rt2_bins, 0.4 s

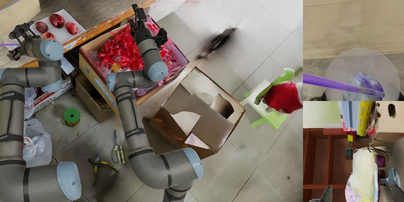R 890 -168 768, 96 28 0, 0 0 -100, 88. L 818 306 562, 47 57 -67, 77 -64 0, 81. Camera 157 17 1525, 38 -27 -89, -9 -96 25

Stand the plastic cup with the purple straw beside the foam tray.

0 128 128 128 128 128 128 1 128 128 124 128 128 128 17
